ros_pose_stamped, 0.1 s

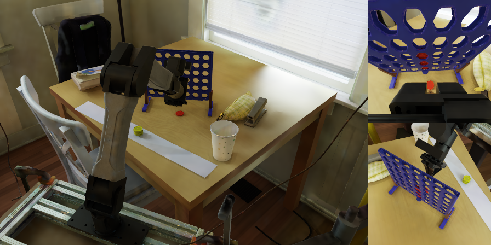R 542 33 63, 78 16 -61, 19 -98 -1, 0. Camera -405 -364 726, 75 30 -59, 37 -93 0
pose: {position: {x: 0.5424, y: 0.0334, z: 0.0628}, orientation: {x: -0.893, y: -0.084, z: -0.439, w: 0.049}}
gripper: {position: 0.0000}

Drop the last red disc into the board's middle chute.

pose: {position: {x: 0.5455, y: 0.0340, z: 0.0482}, orientation: {x: -0.906, y: -0.087, z: -0.412, w: 0.042}}
